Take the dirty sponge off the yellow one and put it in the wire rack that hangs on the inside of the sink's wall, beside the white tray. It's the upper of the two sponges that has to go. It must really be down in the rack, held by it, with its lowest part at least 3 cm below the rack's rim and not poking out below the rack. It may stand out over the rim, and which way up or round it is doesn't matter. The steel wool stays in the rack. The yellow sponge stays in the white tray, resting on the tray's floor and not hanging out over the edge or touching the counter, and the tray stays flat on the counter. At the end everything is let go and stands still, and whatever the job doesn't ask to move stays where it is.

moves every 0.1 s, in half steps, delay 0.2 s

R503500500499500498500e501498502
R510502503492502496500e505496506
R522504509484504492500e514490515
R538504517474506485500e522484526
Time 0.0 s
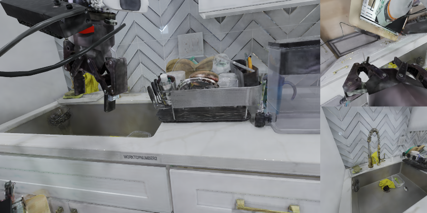C519 R463525343476596515423471557087e368450291

R556504528463506478500e533478538
R571502541457506470500e542472549
R582502559454506465500e552470559
R589500581453504458500e557468570
R591498607456502451500e562468579
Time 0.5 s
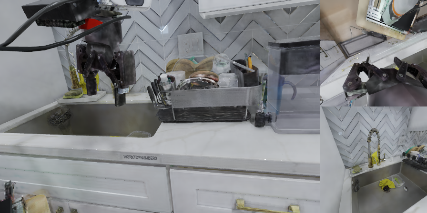C519 R469526347486599500423489563087e371447295

R588496637461498444500e565472586
R577498672467492440500e567476592
R560502706476486438500e568480597
R533510740488478437500e567486602
R498520770500472440500e565492604
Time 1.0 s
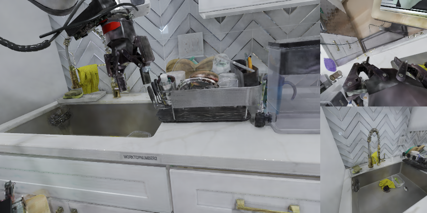C519 R482526370519595476425530559087e380443308

R457532792512466446500e562498606
R462524712512474466500e548500577
R429530719520470473500e545506576
R391534735530464477500e543510578
R411526685524472482500e533508560
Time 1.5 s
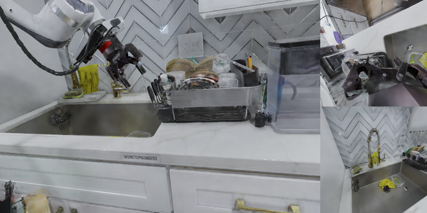C519 R476531416553583484429554546087e389441325

R357538700530468490500e532512569
R313542711538462497500e533516573
R354530665532470499500e526514558
R309534666535468506500e527518562
R271532662538464514500e526520565
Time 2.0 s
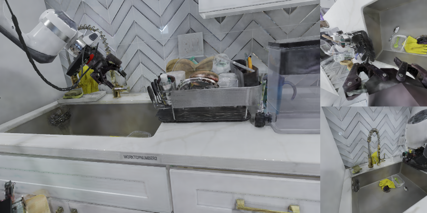C519 R450538453560579512424552539087e394443336

R322522626531472512500e524518552
R285520617533470520500e524520555
R265512607534468529500e525522554
R230504600538464537500e526524558
R302502569526474528500e521520544
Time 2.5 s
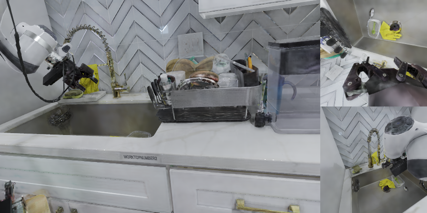C519 R410543478549578540413539531087e397446345

R306494551523476530500e520520543
R310486540521476532500e520520540
R298480531522476536500e518522541
R313478521518478534500e516520538
R351478512514484529500e514518532
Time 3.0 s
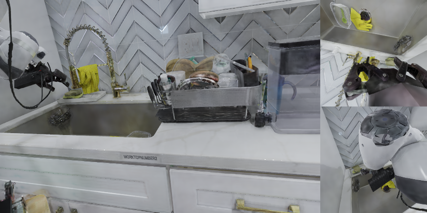C519 R368543488524577559403516518087e399449352

R403482511510488520500e512514523
R448488511507494512500e510510517
R478492511503496508500
R490494510504498505500
R493494508
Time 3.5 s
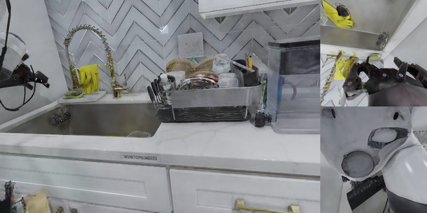C519 R345540489508575565401502510087e400451356

R495494506
R495494506
R496496505
R498498504
hold
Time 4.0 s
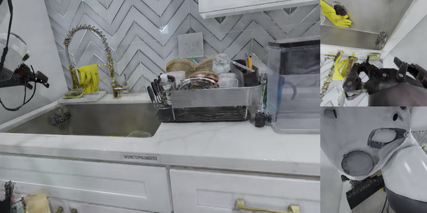C519 R345540490507575566400500509087e401451357

hold
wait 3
R501496512e505504506
R505488544505500504500e514518529
R513484590509502506500e526542561
R526496638512504506500e533572598
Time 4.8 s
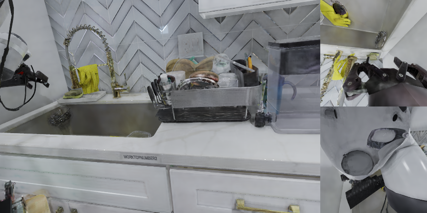C519 R344539491506574567400500509087e402453359

R539528671512508506500e531604627
R548568684510510500500e523628643
R548602674506512495500e507640642
R541614647504512492500e493636623
R525594609502510493500e483608590
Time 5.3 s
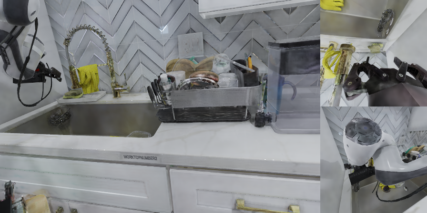C519 R352539514507567574401497512087e406463371

R509556568502506493500e481568554
R502520539501506494500
R500496520502504493500
R502488509501504492500
R502492503501502492500
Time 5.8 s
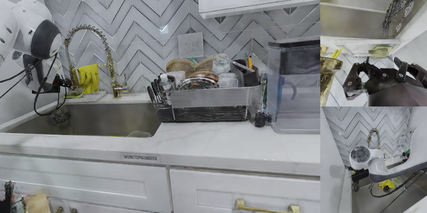C519 R356554530509566574401497515087e407479386

R506498501500502493500
R504500499500502493500
R504498499498502494500
R503498498
R503496498
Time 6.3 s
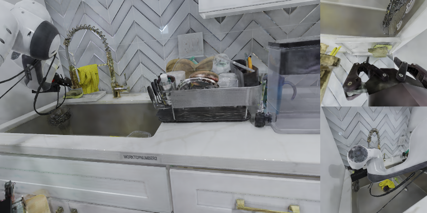C519 R356553531511566575401498517087e405480386

R504496495
R504498495
R502500496
R501502494
R500502493
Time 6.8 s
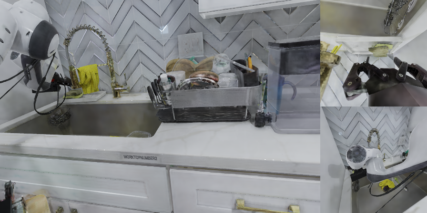C519 R357552531513565575401500517087e405480386

R498502494
R499502496
R499502496
R499502496
hold
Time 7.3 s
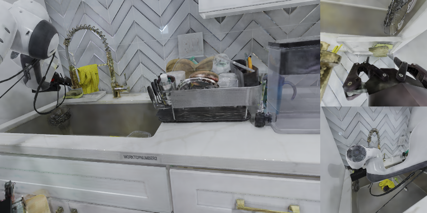C519 R357552531513566574401500517087e405479386

hold
hold
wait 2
R504506505
R503512510
R504522519
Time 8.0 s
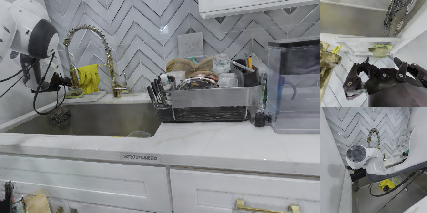C519 R356552530513566574401500517087e405479386

R502530526
R498530527
R492532533
R489530538
R487528540504496502500
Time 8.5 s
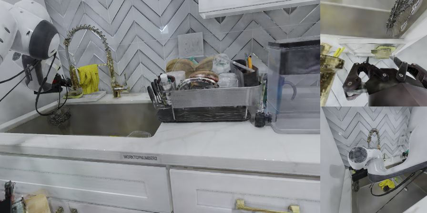C519 R359555531514567573402501518087e405480387

R487524540504496502500
R487524540504496502500
R487522540504494502500
R489520538506494501500
R488520537506496501500
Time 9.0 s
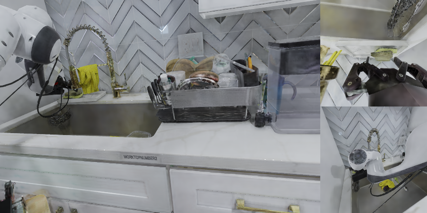C519 R359558533514567573402501518087e404483389

R486518535506496501500
R486514531506494501500
R487512530506494501500
R488510527506494501500
R488508527506496501500
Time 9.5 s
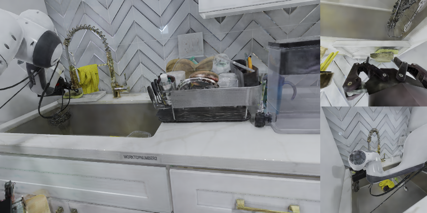C519 R359560535514567572402501518087e404486390

R486508525506496501500
R486510525506496501500
R488510521504496502500
R492508516
R497504510
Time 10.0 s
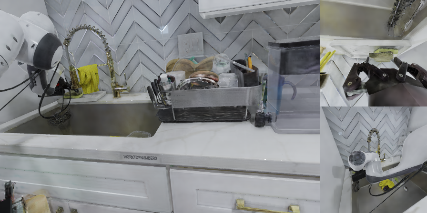C519 R359560536514567573402501517087e403487391

R499498506
R500494500
R500494497
R499496496
R501498494
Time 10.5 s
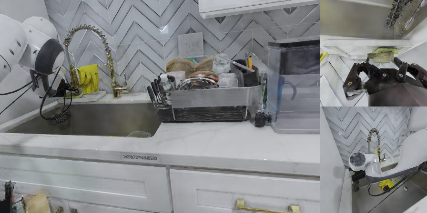C519 R358562539512566574401500516087e403490392

R501498494
R501498494
R501498494
R501498494
R501498494
R501498494
R501498494
R502498496
R504500495
R504500495
R504500495
R505500496
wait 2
R500502500500500500460
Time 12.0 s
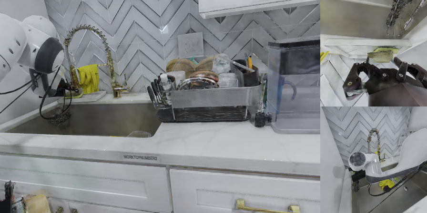C519 R358561538512566574401500516087e403489392

R498502501500500500460
R498502501500500500460
R498500501500500500460
R498500501500500500460
R498500501500500500460
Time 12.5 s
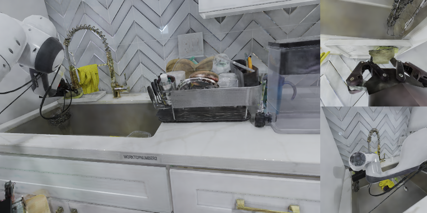C519 R358561538512566574401500516061e403489392

R498500501500500500460
R498500501500500500460
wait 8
R499486496
R498470491
R487454470497506512490
R482444449494512522490
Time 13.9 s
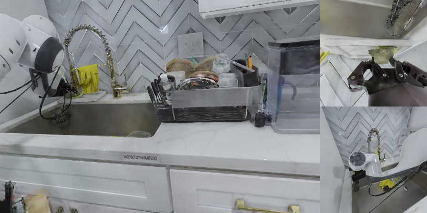C519 R358561538512566574401500516057e404488391

R474450429490520533490
R473460415488524541490
R473474410488528544490
R475484411486528545490
R479490418488528547490
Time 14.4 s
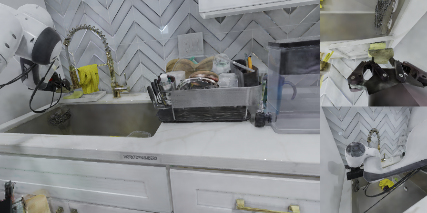C519 R351552531505570571404484523057e406482388

R482492426487528550490
R485494436488528551490
R488494447490528553490
R489494456490528553490
R488494461490528553490
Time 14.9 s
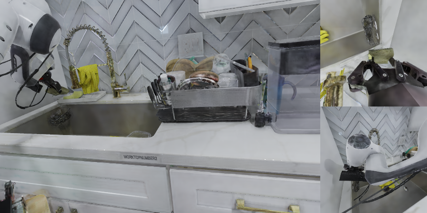C519 R345551518495576564417461540057e410475382

R490494467490528553490
R490494473490528553490
R490496477491528554490
R490496480491528554490
R491498484489528556490
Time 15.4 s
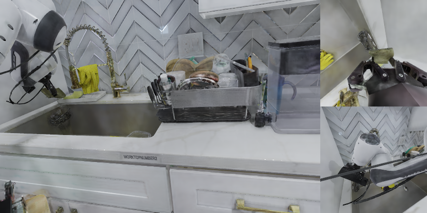C519 R343552512482578560439443555057e415474380

R490500487490528557490
R491500492489528558490
R491502494490528560490
R490502497490528560490
R492500499490528560490
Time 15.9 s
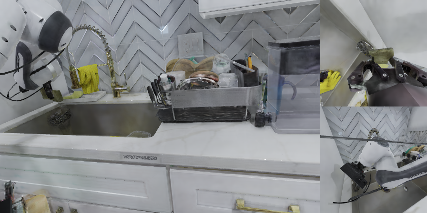C519 R342553509470575559467434567057e420475378

R492500499489528558490
R494500499489528558490
R496500501489528558490
R498502501489528558490
R498502501489530558490
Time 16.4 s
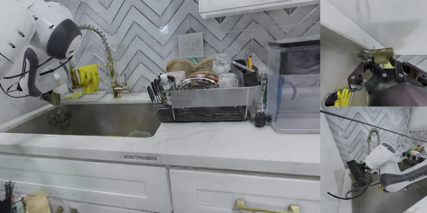C519 R340555507457568560499433575057e425479379

R498502501489530558490
R500498503492522543490
R498496507494514529490
R496490508499510518490
R497488510501506514490
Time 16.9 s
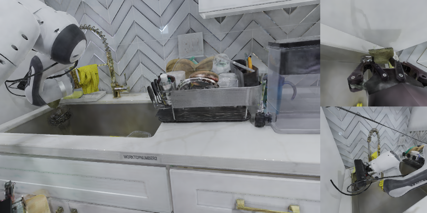C519 R340557506448558562527442577057e427482380

R497488510501506512490
R500488510500506510490
R502492509500504507490
R500494507
R500496507
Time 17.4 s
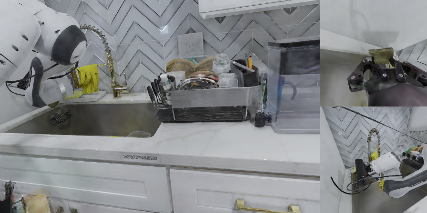C519 R340556506446556563532444576057e427483380

R499498506
R501500504
hold
hold
hold
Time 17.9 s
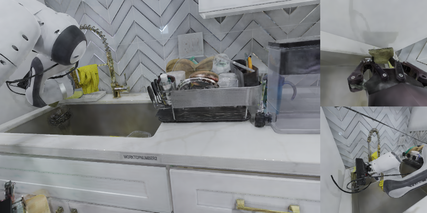C519 R340556507446555564534444576057e427483381

hold
R498512504502498503490
R496522505502496506490
R496540511506492511490
R495554514508488514490
R494560519511486514490
R494558522512486516490
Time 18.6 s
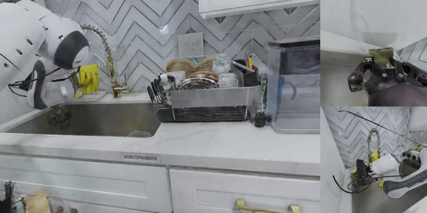C519 R340559508444554563535446577057e428488382

R499548526511490512490
R502540529509494508490
R502520523507496502490
R501514522506496501490
R500512520505496496490
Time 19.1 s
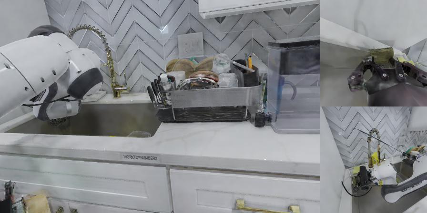C519 R339572511438547562536447577057e434506386

R500514517505496496490
R500510513504496495490
R501510512504496495490
R501508512502496496490
R503510510502496496490
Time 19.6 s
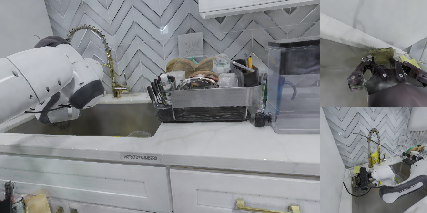C519 R339575513437546563537446576057e434513388

R502508509502496496490
R502508509504496495490
R502508509504494495490
R502502506504494495490
R502498506502496496490
